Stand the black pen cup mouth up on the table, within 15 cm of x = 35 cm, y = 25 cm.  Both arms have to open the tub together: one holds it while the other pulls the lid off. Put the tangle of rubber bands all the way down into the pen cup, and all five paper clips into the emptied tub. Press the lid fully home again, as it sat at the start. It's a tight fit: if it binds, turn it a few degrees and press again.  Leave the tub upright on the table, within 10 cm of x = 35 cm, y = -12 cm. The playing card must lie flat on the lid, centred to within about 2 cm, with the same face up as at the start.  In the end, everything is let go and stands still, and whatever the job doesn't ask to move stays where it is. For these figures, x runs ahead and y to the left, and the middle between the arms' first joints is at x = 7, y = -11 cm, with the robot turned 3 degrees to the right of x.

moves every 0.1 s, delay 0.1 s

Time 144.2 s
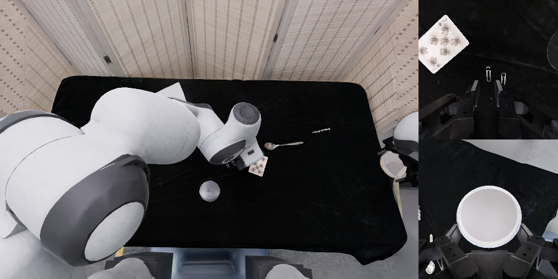C566 R633665303500600499528499404081e568544222 L521703323501600500413501450023e454563268

hold
L498500501
hold
hold
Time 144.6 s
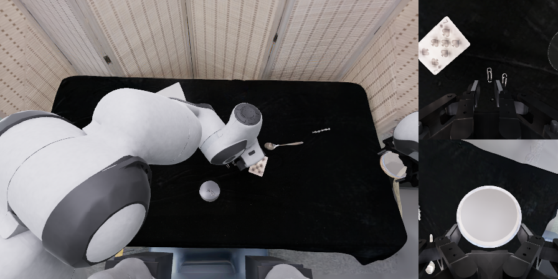C566 R633665303500600499528499404081e568544222 L521703324500600500413500450023e454563268

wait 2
L501501498
L501503497500499500500
L502506496500498500500
L502508495500497500500
L503509495500496500500
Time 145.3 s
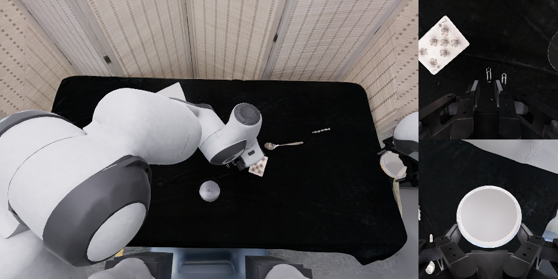C566 R633665303500600499528499404081e568544222 L520704323500600500414500450023e455563269

L503509495500496500500
L503510495501496500500
L503509496501496500500
L502509496501497500500
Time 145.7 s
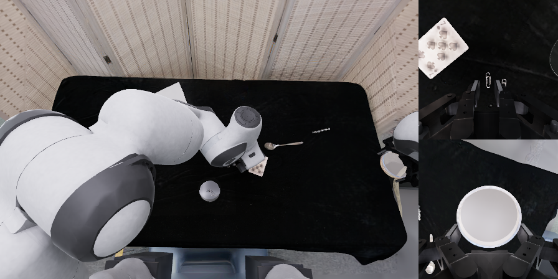C566 R633665303500600499528499404081e568544222 L521707322500600499415500447023e456564269

L502508496501497500500
L501508498
L501507499
L501507499
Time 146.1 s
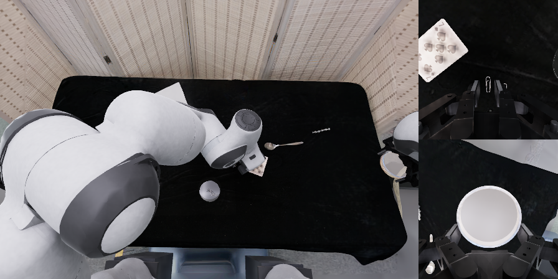C566 R633665303500600499528499404081e568544222 L521709321500600499416500446023e457565270

L501507499
L501507500
L501507500
L502507500
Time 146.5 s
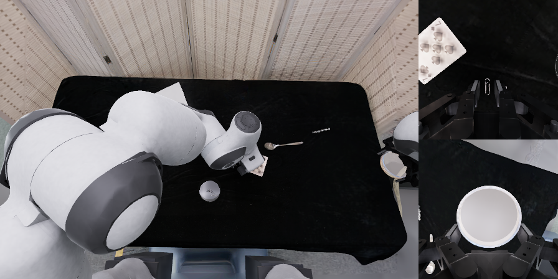C566 R633665303500600499528499404081e568544222 L521711321500600499416500446023e457566271

L502507500
L502508500
L502510500
L500500500500500500500
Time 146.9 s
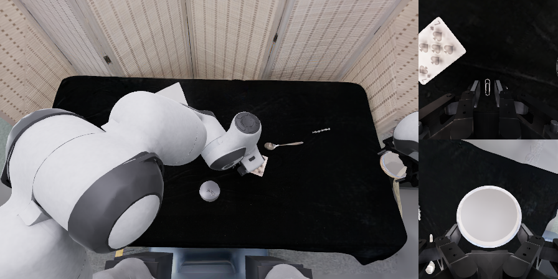C566 R633665303500600499528499404081e568544222 L521711321500600500416500446023e457566271

hold
L500499500
L499498499
L499497499
L499497498
L499497498
L499498498500500500490
L499498498500500500490
L499499498500500500478
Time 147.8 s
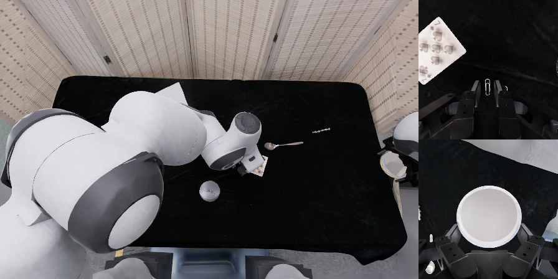C566 R633665303500600499528499404081e568544222 L521711321500600500416500446013e457566271

L498500498500500500487
L498500498500500500489
L498500498500500500493
L498494498500500500493
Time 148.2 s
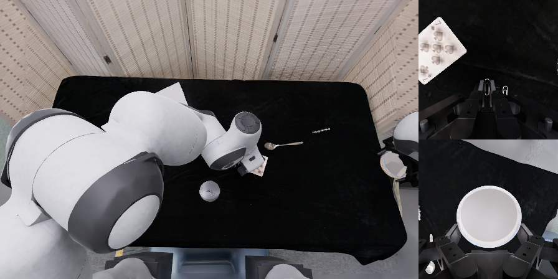C566 R633665303500600499528499404081e568544222 L521711321500600500416500446007e457565270

L498488498500500500493
L491466490
L484443482
L478432477
L473429474
L464449467
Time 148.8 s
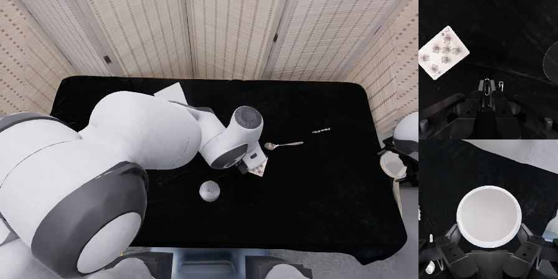C566 R633665303500600499528499404081e568544222 L520697319501600499416501446007e453559263

L459470460
L456488455
L462497460
L467499466
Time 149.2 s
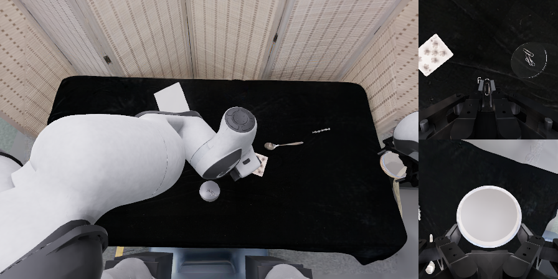C566 R633665303500600499528499404081e568544222 L511690309500600499415499447007e448551249

L472497472
L476496476
L478495480
L481494483
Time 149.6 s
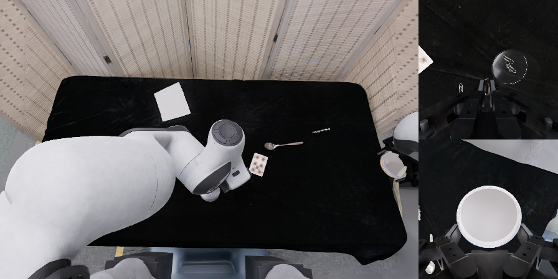C566 R633665303500600499528499404081e568544222 L505691302500600499415499447007e447548243

L483494486
L485495488
L486495489
L487496489
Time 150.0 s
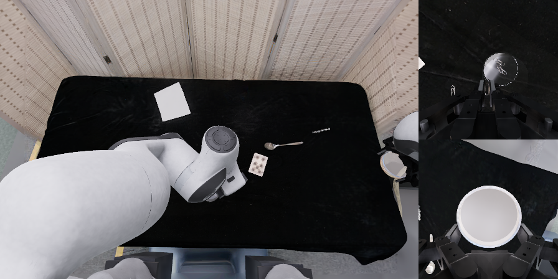C566 R633665303500600499528499404081e568544222 L502690299500600499415499447007e446547239

L487496489
L488496491
L490496493
L492496495
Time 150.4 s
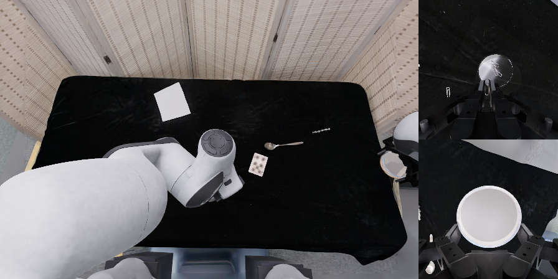C566 R633665303500600499528499404081e568544222 L500690297499600499415499447007e446546236

L494496496
L495496497
L495496498
L495497499
